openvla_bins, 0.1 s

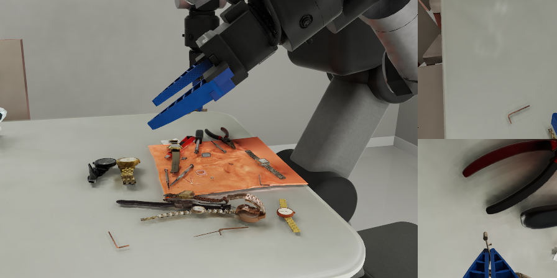R -24 -87 1077, -1 95 32, -19 32 -93, 1. L -55 -36 475, -80 59 12, -9 -31 95, 101. Camera 324, 0 -95 -31

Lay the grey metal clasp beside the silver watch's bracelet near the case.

133 131 118 128 136 131 0 128 128 128 128 128 128 255
